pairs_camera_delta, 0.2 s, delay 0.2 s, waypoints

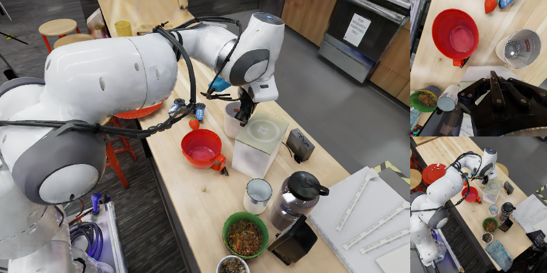R 126 -42 775, -4 64 77, 54 -63 55, 0. Camera 697, 0 -66 -75

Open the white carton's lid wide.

position x=+1 y=-2 z=-2 rotation rx=-0.4 ry=-0.6 rz=+0.2 grip=+1
